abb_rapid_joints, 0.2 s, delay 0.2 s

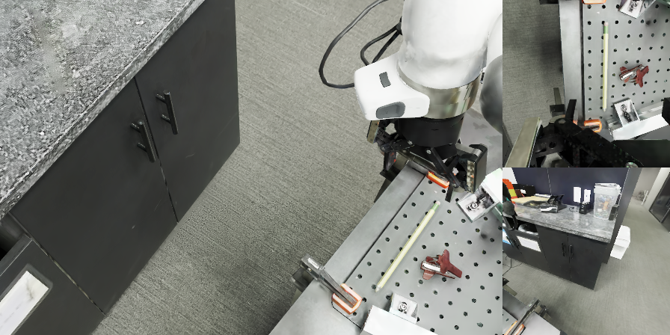R joints -124 39 113 -162 -39 123 -66, 290 -2 89, -21 6 -98, -98 -6 21, 90. Camera 226 407 817, 30 -34 -89, -74 -67 0
MoveAbsJ [-123.6,39.0,113.0,-161.9,-39.4,123.2,-66.0], vmax, fine, tool0;
g_MoveTo 89.6;

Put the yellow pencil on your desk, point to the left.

MoveAbsJ [-123.6,38.5,112.9,-161.9,-39.4,123.4,-66.0], vmax, fine, tool0;
g_MoveTo 89.5;
